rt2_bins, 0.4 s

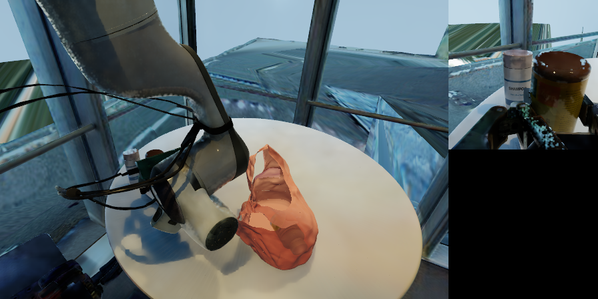R 472 131 99, 26 95 -20, 97 -26 0, 50. Camera 163 -389 525, 64 56 -53, 67 -75 1

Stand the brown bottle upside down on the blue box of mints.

0 128 128 130 127 129 128 48
